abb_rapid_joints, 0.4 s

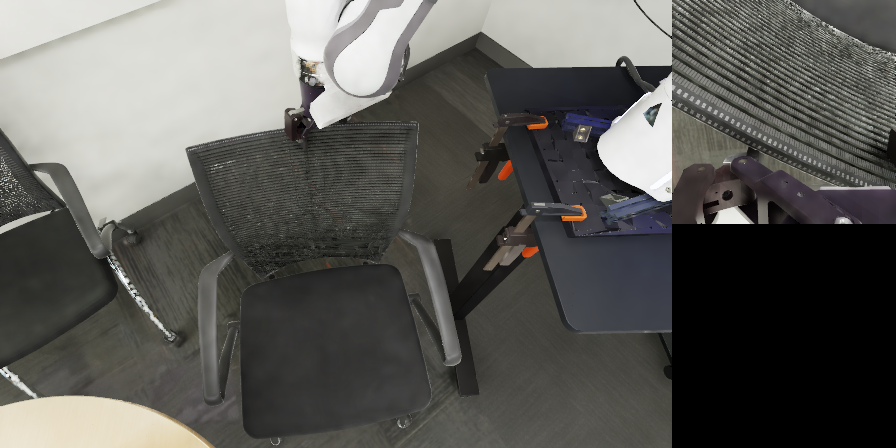R joints -3 38 -8 -119 9 155 42, 563 -111 165, -1 0 -100, 87 50 -1, 88. Camera 560 415 755, -2 -48 -87, -100 4 0
MoveAbsJ [-2.8,37.7,-8.0,-118.6,9.0,155.5,42.0], vmax, fine, tool0;
g_MoveTo 88.0;

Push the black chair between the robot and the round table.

MoveAbsJ [1.4,33.8,-9.6,-124.3,11.7,157.2,52.6], vmax, fine, tool0;
